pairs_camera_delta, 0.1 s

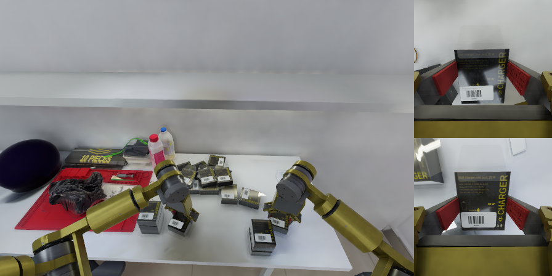R 294 329 805, 6 68 73, 93 22 -29, 71. L -96 325 814, 6 68 73, 92 25 -31, 71. Base. Camera 805, -1 -78 -63

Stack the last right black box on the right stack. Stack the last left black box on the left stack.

R: position x=+1 y=-2 z=-3 rotation rx=-0.1 ry=+0.1 rz=-0.1 grip=-41 | L: position x=-1 y=-3 z=-3 rotation rx=-0.1 ry=-0.3 rz=-0.2 grip=-41
